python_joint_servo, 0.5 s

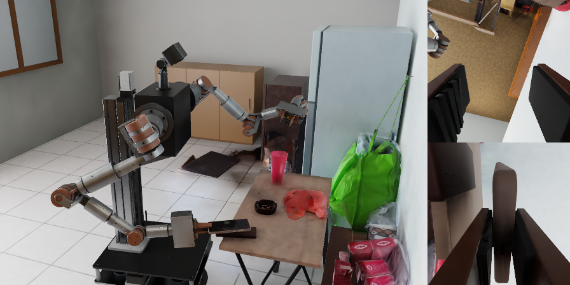R joints -154 85 104 -119 0 -39 -73, 362 -379 52, 98 20 8, -7 -3 100, 11. L joints -132 -69 100 -73 76 -89 51, 633 197 342, -19 -97 -18, 95 -13 -28, 40. Torso joints 423. Base. Head 0 54. Camera 661 -1787 941, -18 92 -34, 98 19 0
right.servo_j([-2.690, 1.490, 1.808, -2.080, -0.001, -0.683, -1.276])
right.gripper.move(0.011)
left.servo_j([-2.305, -1.212, 1.746, -1.278, 1.320, -1.554, 0.884])
left.gripper.move(0.040)
torso.move(0.423)
base.move(0.000, 0.000, 0.000)
head.move(0.001, 0.950)

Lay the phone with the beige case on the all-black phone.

right.servo_j([-2.715, 1.722, 1.661, -2.099, -0.042, -0.652, -1.486])
right.gripper.move(0.000)
head.move(0.000, 0.948)
